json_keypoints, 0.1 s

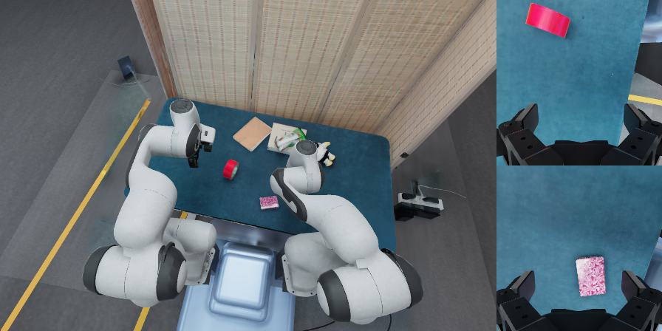R 298 -160 202, 2 0 -100, -99 -10 -2, 85. L 334 253 314, 1 1 -100, -100 0 -1, 85. Camera -169 12 1244, 46 2 -89, 9 -100 2
{"right": {"points": [294.8, -159.4, 322.4, 349.8, -154.3, 203.6, 245.4, -165.1, 201.3]}, "left": {"points": [332.3, 251.8, 433.6, 281.4, 252.8, 312.9, 386.4, 252.8, 314.4]}}

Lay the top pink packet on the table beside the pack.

{"right": {"points": [288.6, -142.5, 301.1, 343.4, -136.0, 182.3, 239.3, -149.6, 180.0]}}
